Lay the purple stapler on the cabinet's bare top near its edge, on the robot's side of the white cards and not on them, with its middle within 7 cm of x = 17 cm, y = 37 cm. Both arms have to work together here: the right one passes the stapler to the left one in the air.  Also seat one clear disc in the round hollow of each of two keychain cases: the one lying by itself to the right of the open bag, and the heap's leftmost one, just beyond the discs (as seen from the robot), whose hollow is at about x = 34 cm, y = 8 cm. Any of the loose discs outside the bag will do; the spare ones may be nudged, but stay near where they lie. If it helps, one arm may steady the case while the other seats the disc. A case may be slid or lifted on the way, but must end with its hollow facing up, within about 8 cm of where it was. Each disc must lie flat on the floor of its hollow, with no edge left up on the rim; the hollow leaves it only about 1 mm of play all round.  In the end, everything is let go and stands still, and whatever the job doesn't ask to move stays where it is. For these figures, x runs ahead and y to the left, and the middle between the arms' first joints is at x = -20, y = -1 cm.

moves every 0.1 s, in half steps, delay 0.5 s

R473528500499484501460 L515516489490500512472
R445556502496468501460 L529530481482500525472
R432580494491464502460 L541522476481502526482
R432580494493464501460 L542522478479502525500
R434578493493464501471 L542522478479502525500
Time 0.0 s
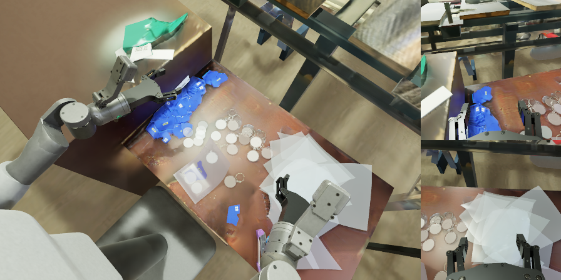C571 R555638268548557567582499442072e487627157 L472640345576525560562500422072e365631250

R434578493491464502487 L542524478481502526500
R435576494491462502500 L543524479481502526500e577508546
R435576494493462501500e542472489 L543526479479502527500e532488617
R438572497494464500500 L542526481479502527500
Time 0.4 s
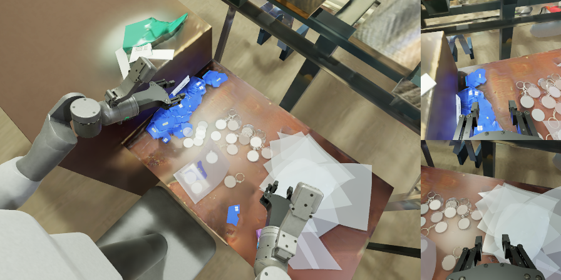C571 R543649270530558576593499464013e492621147 L478648340568550554562500422045e374634256

R439572499493464501500 L533540480477502537500e524458665
R453564511496474501500 L534550474474502546500e554450654
R468556521497482500500 L534554474472502550500e581444635
R478542529499492501500 L532554476471502554500e595436624
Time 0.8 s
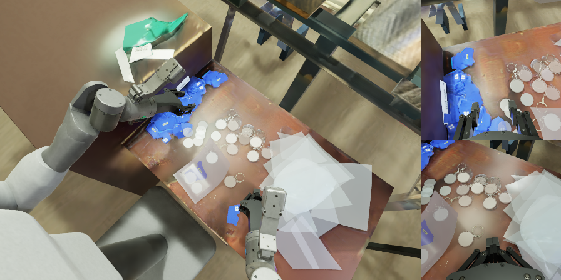C571 R530662269510561578599500488000e498616141 L484654336559567545562499421045e385635264

R492532532 L533550480472502553500e583376679
R497520527 L530546486474502551500e590364659
R498514518 L520544501478500550500e603370615
R500506508 L519536512484498542500e607400554
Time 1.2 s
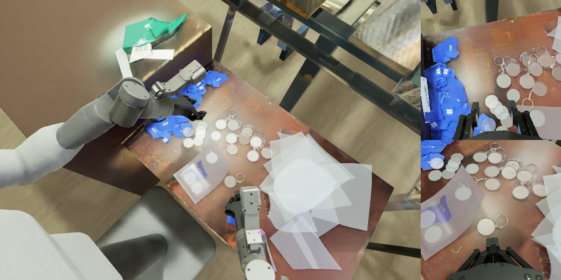C571 R518677271491564576599500511000e504615144 L492660330548581533561496421045e392628287

R500502503 L527528505484500533500
L524536494488500522500
L521542494494498514500
L509544495495500507500e536476494
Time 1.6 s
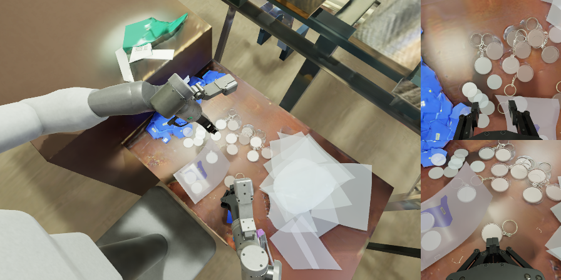C571 R517682276491564576599500512000e504618150 L499670322522597512559496420045e407614306

L504540499e518476505
L495530513
L495522507
L501510499
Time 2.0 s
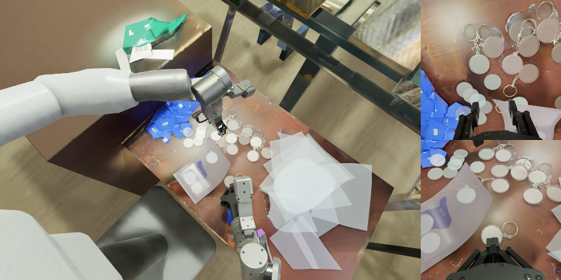C571 R517682276491564576599500512000e504618150 L504677322505600504560500420045e423602309

L500504497e504490504
Le503490506
L498498507
L500498506
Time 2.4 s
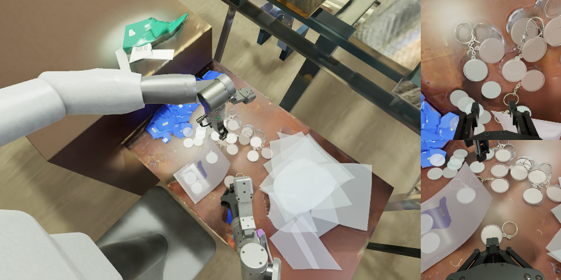C571 R517682276491564576599500512000e504618150 L504683322505600503560499420045e427600309

hold
hold
hold
hold
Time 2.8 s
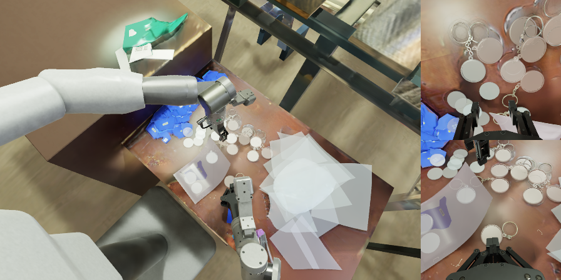C571 R517682276491564576599500512000e504618150 L504684321504600502560499420045e428599309

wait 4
L500516500
L500530503
L499524501
L499522499
L500524500e513490496
L499524499e513488499
L498514507
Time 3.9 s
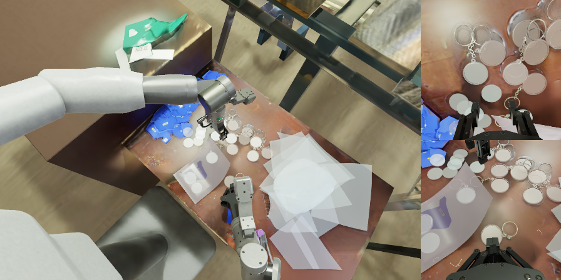C571 R517682276491564576599500512000e504618150 L505686323505600503560499420045e428599309

L501512501
L501514499
L502514496
L499514496
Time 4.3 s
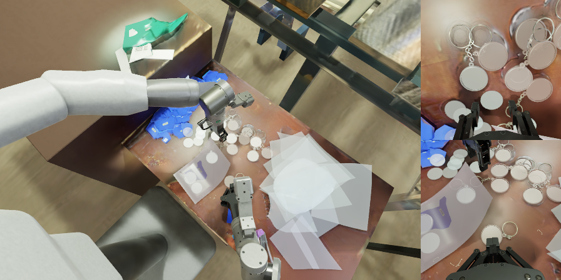C571 R517682276491564576599500512000e504618150 L504691322505600502560498420045e430599308

L500514494
L499508496e507492499
L500500500
L500500500500500500500
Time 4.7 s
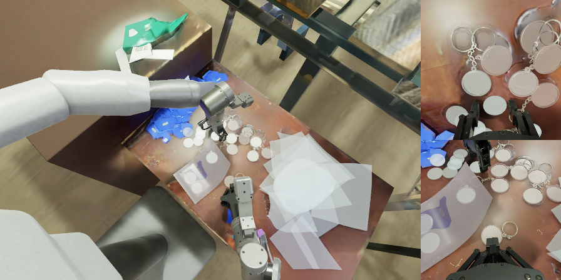C571 R517682276491564576599500512000e504618150 L504693323505600503560499420045e431598307

L499492496
L499492496
L501496499
hold
